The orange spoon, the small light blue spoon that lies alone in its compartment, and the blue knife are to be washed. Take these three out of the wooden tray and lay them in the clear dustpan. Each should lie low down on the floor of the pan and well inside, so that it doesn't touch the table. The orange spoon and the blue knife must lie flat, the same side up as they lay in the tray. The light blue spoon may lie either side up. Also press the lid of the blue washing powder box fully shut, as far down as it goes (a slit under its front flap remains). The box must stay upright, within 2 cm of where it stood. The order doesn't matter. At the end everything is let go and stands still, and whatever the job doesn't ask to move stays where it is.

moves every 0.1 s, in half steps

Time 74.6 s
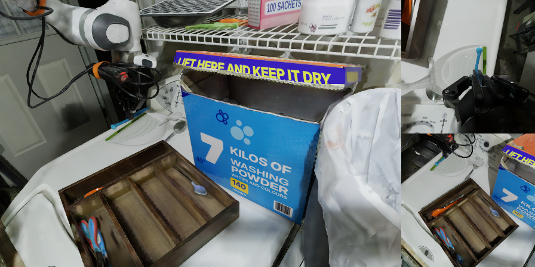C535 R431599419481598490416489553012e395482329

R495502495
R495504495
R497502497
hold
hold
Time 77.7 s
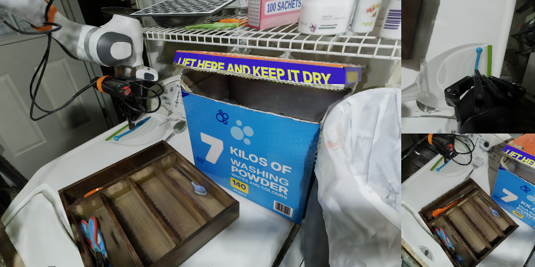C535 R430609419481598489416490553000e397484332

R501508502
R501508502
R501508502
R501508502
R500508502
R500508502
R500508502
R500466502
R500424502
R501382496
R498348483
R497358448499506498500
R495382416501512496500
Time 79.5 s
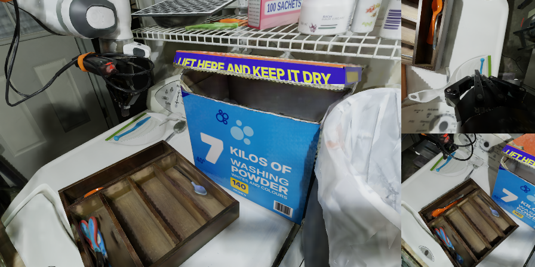C535 R434588404486599491419494559000e387474315

R485482397506520493500
R485480397506520491500
R488482387506522491500
R487480406506520493500
R490480400506520491500
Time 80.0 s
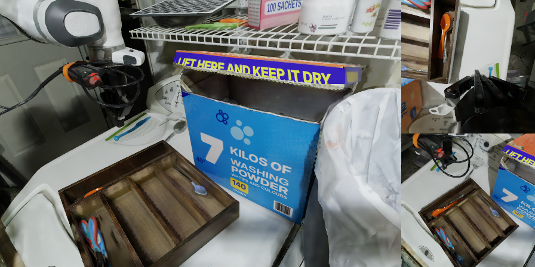C535 R434589389489599493424496565000e380470305

R491482399509520490500
R492484386507522489500
R491484405506518491500
R492484401507520489500
R493486399507522487500
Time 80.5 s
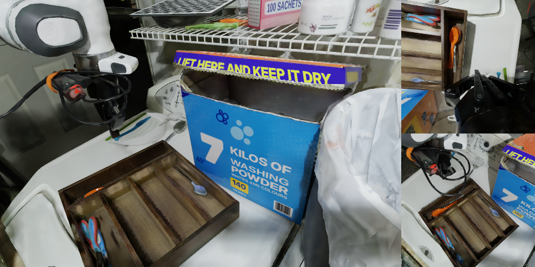C535 R435588376493600497430497571000e372468295

R496490387506524485500
R493488407505520487500
R492498411505516489500
R492508419504512491500
R493514422504512493500
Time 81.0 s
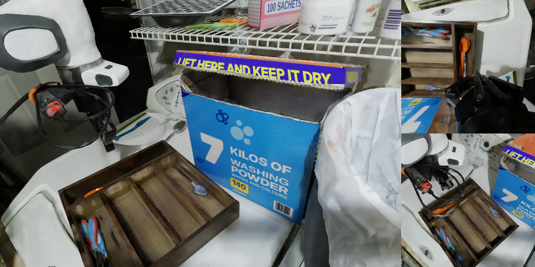C535 R435590362497600499436499577000e365468286

R495514431504510493500
R494514443503508495500
R495512453503506495500
R494512459503504497500
R495510464
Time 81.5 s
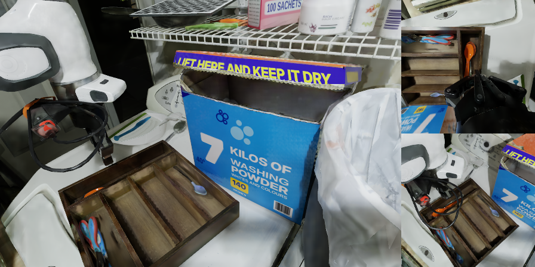C535 R435595356498600499438500579000e363469284

R496508466
R498506467
R498506467
R500506469
R499502473
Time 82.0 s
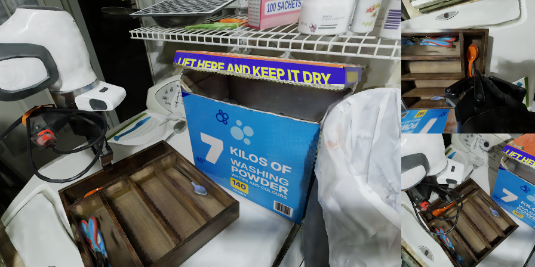C535 R435597353498600499439500579000e363469284

R498498477
R499494479
R499494481
R498492483
R497492487
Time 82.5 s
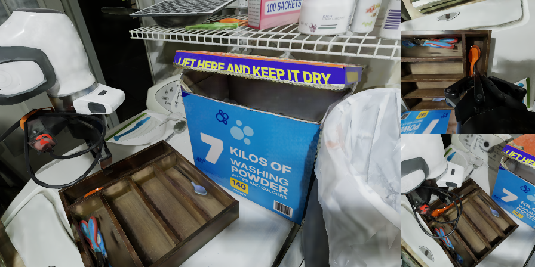C535 R435598351499600500439500579000e362469283

R498492493
R497496497
hold
hold
hold
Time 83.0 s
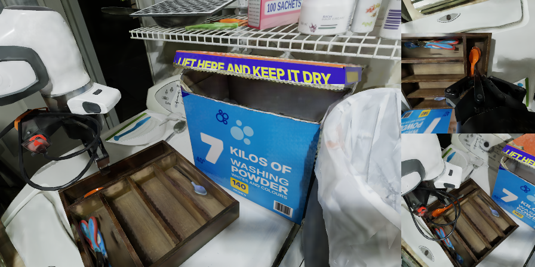C535 R435597350500600501439500579000e359469281

hold
hold
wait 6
R503500503
R503498503
R503498503
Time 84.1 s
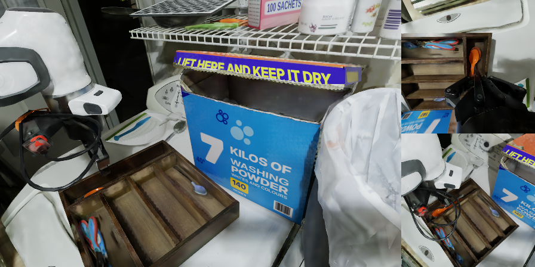C535 R435597350500600500439500579000e360469282

R503498503
hold
hold
hold
hold
hold
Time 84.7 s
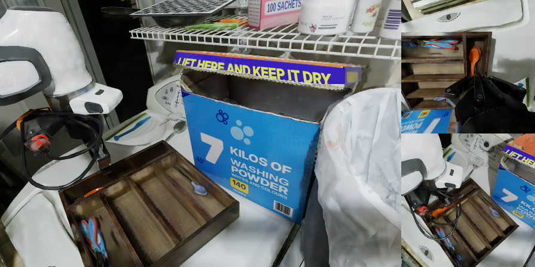C535 R435597351500600500439500579000e360469282

R497516495500500500526
R494530492500502500526
R496530493500502500524
R494538490500502498515
R494538490500502498506
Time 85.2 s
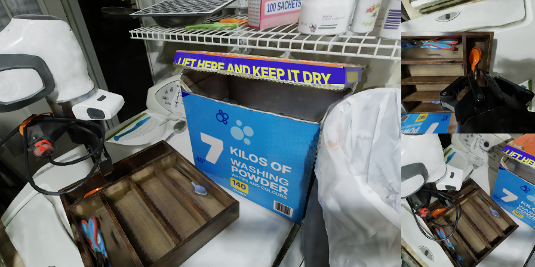C535 R435601350499600500439500579027e362469284

R495538488
R495530488
R495526488
R497522489
R495522488
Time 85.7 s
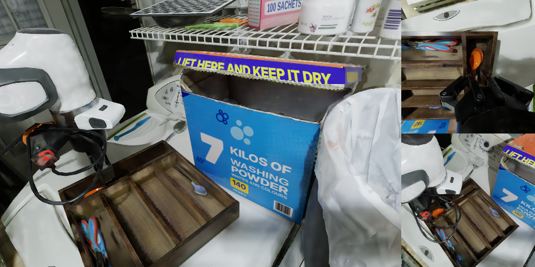C535 R434605350499600499438500579026e365468286

R497518489
R493516488
R491516485
R491512485
R493508488
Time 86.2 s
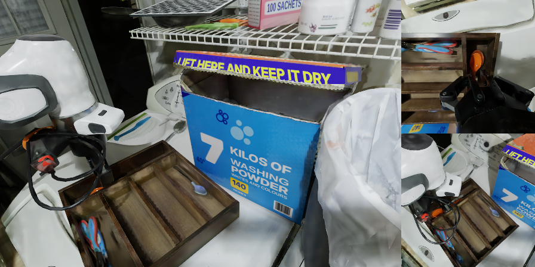C535 R433607349499600499438500579026e366468287

R497506489
R498504491
R498504491
R498504491
R498504491
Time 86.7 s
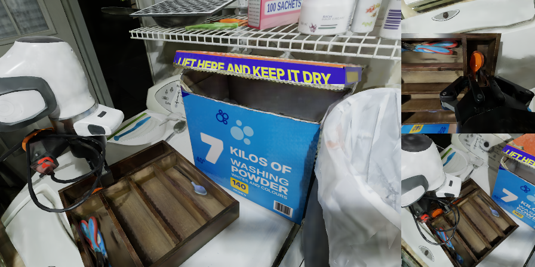C535 R433608349499600500439500579026e366468287

R496502493
R494502492
R493500494
R493500494
R495500495
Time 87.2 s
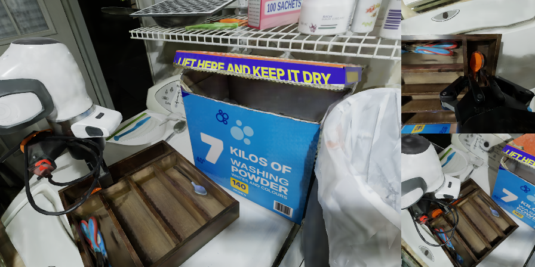C535 R433608348500600500439500580026e365468286

R497500497
hold
hold
hold
hold
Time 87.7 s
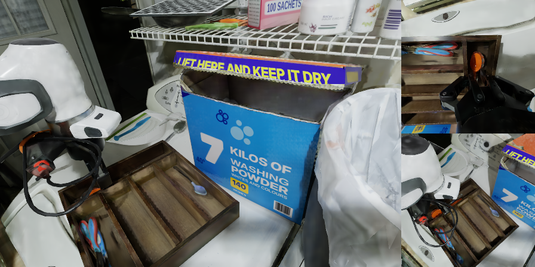C535 R433608348500600500440500580026e365468286

R500500500500500502474
R500500500500500502474
R500500500500500502476
R498504500500500502486
R498504500500500502492
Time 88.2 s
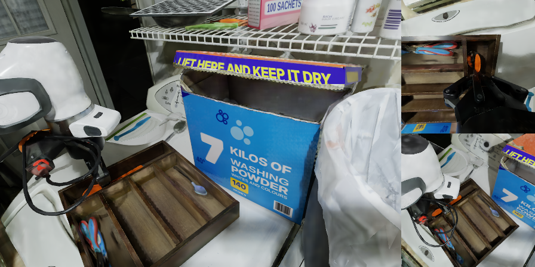C535 R433607348501600501440500580007e364468285

R498504500500500502493
R496506499500500502494
R496506499498500501495
R496506499498500501495
R496506499498500501495
R496506499
R496506499
R496506499
R496506499
R496506499
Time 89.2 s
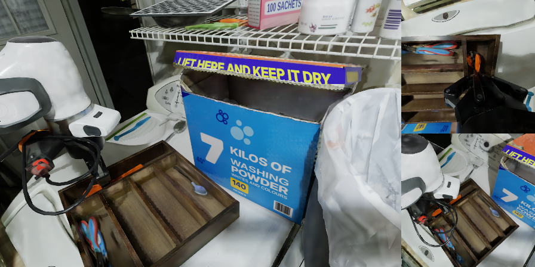C535 R433607348501600501440500580005e364469285

R496506499
R496506499
R496506499
R496506499
R496506499
R496506499
R496506499
R496506499
R496506499
R496506499
R496506499
R496506499
R496482499
R496458499
R498430500
R505404505
R511372513
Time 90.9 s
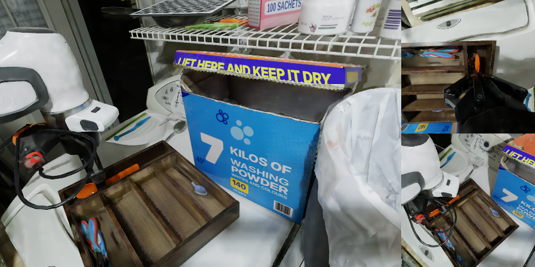C535 R431602346498600497440501580005e360469282

R512354518505498495495
R513364538502494490495
R512380559498490485495
R512416584491486479495
R511446600484482475495
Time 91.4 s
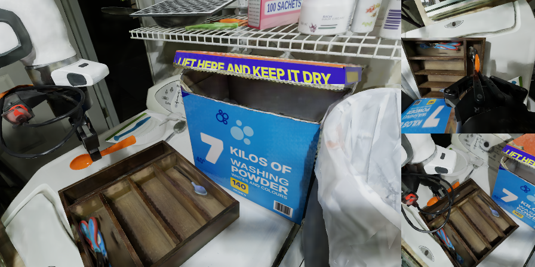C535 R433584352505600494437508577005e352471278

R510468600485484478495
R512480606483484479495
R517484612483484479495
R521484613485484480495
R519484618483484479495
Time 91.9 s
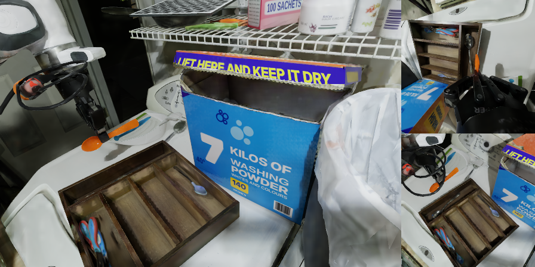C535 R434583367522596483432528568005e358469288

R521484621483484479495
R520482617482484481495
R521484619482484481495
R521484621482484481495
R520484617484486481495
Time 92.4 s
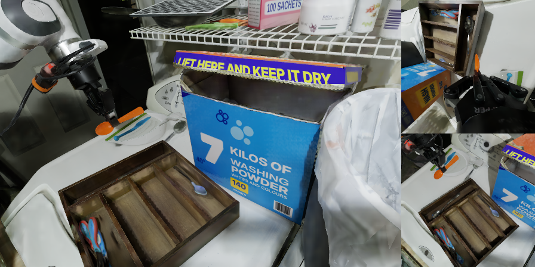C535 R436583383538589474430546555005e369469302

R519490620481484479495
R518494622477482476495
R511496600484486481495
R507512601489490487495
R507522601490492489495
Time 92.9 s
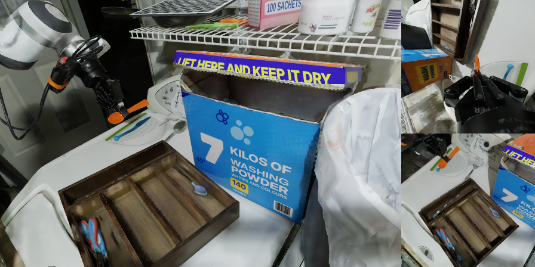C535 R438584398553579468433562541005e381473316

R508516583494496492495
R503530577
R502536566
R503536561
R502526550
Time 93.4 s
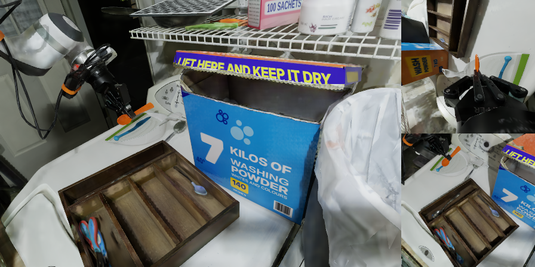C535 R439592407555577467434564539005e389478326

R501520546
R500516539
R501512537
R500510533
R500508531
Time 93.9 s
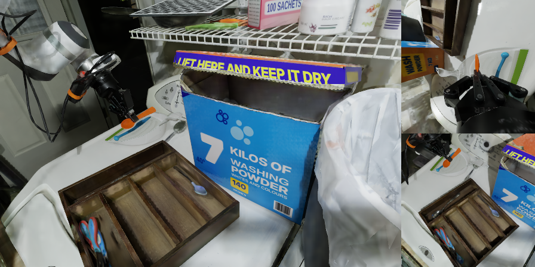C535 R439597410555577467434564539005e393482330

R501506529
R503506530
R503506530
R501500527
R502496525
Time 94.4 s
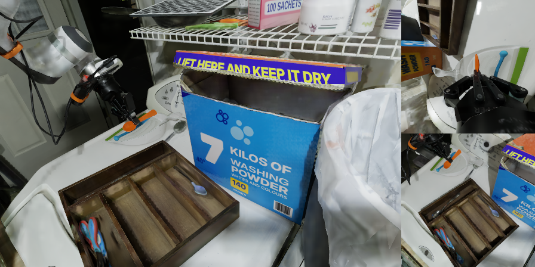C535 R439600411555577467434564539005e394484333

R500490523
R500488523
R501486521
R501486521
R499488518
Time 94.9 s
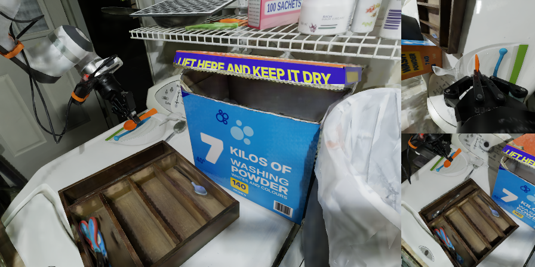C535 R440600413555577467434564539005e394484333

R499494512
R499498506
hold
hold
R501502496
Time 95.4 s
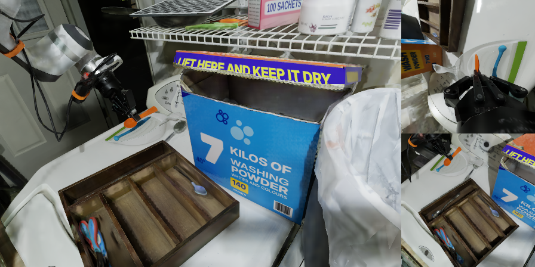C535 R440599415556576467435565540005e394485334

hold
hold
hold
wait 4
R495514497
R493528494
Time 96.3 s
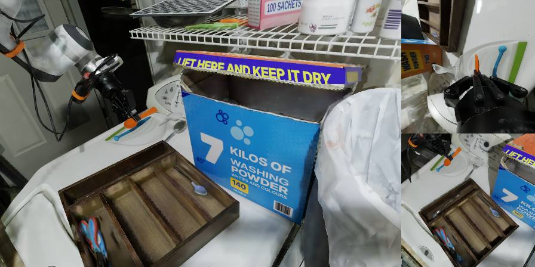C535 R440600414555577467434564539005e394485334

R494536492
R493534494
R497534497
R498530500
R501528502
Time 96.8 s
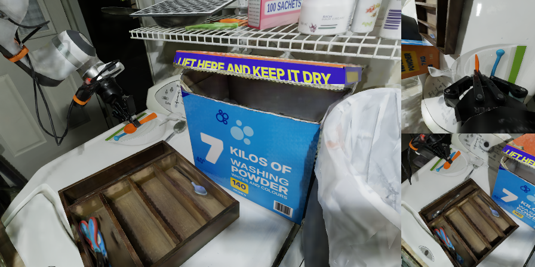C535 R439604413554577465433564538005e395486336

R501528504505500497495
R502524507507498496495
R502524509507498496495
R503526511507498496495
R504524509508498494495
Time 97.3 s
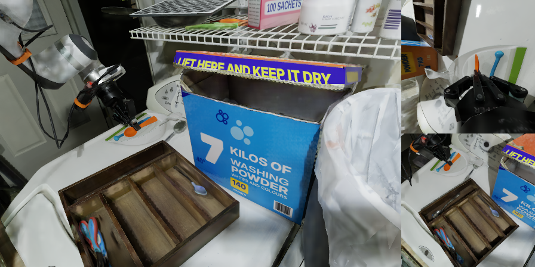C535 R438607412553577464433564537005e396487337

R503520511508498494495
R503514511508498494495
R503512511507498496495
R503512511507498496495
R503512511507498496495
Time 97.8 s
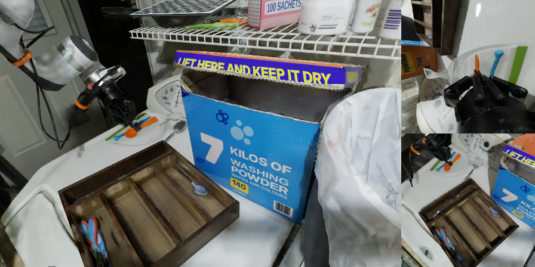C535 R439608413554577465433564538005e396488337

R502512509507498496495
R499508504
R498506500
R499504498
hold
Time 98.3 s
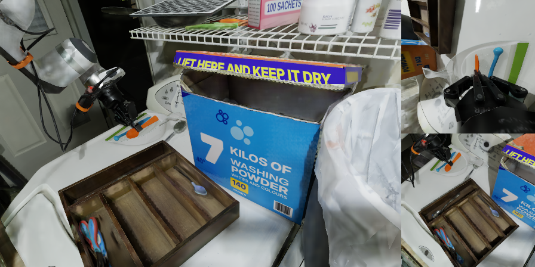C535 R439609414556577467435564540005e396488338

hold
hold
hold
hold
hold
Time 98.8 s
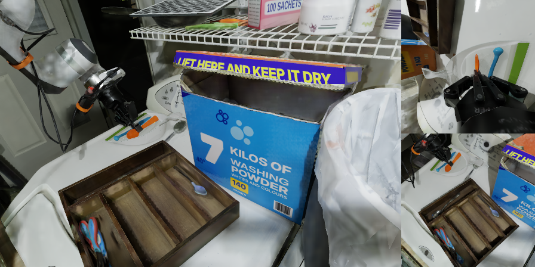C535 R439609414555577468434564540005e396488338

hold
hold
hold
R499498498498500501514
R499498498498500501514
R499498498498500501514
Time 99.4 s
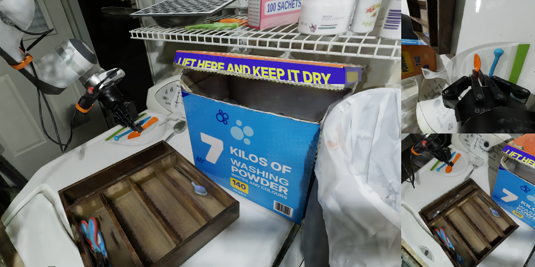C535 R439609413556577468434564539017e396488337

R498498501500500502505
hold
hold
hold
hold
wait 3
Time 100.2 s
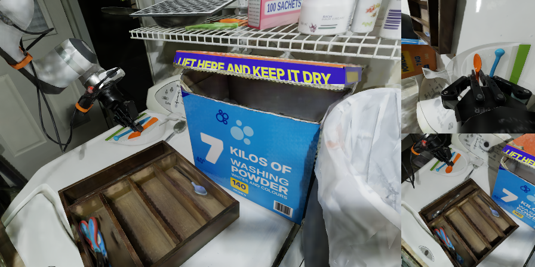C535 R439609413556577468434564539019e396487337

hold
hold
R487484509
R478466515
R476434514503508497500
